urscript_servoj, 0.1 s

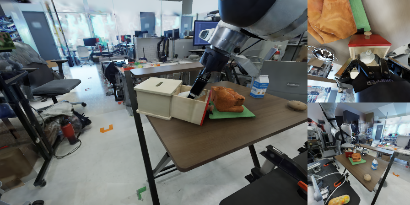R joints -8 34 23 -127 16 178 -52, 593 184 80, 27 29 -92, -71 70 1, 59. Camera 244 441 268, 85 -27 -45, -32 -95 -4
servoj([-0.1320, 0.5921, 0.4088, -2.2184, 0.2822, 3.1135, -0.9018])
rq_move(86)

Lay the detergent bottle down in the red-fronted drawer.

servoj([-0.1585, 0.6275, 0.4385, -2.2212, 0.2845, 3.1733, -0.9174])
rq_move(200)
